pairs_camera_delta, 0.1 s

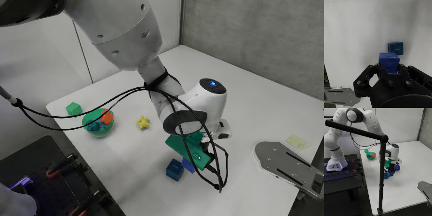R 113 197 665, -4 74 67, -73 -47 49, 48. Camera 705, 0 -73 -68

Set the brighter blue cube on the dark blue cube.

position x=-50 y=-14 z=-6 rotation rx=+1.4 ry=-4.6 rz=-6.4 grip=-41
